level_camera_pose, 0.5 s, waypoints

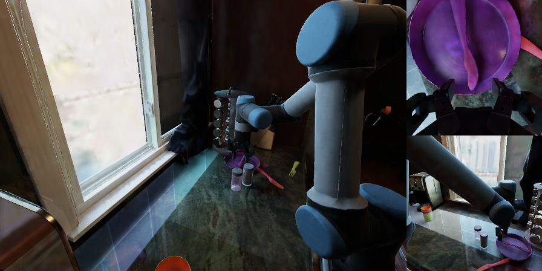R 185 484 829, 0 100 0, 80 0 -59, 55. Camera 551, 1 40 92, 100 -1 0
R546621457500600500580500441055

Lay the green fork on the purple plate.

R592624465500600500582500443055
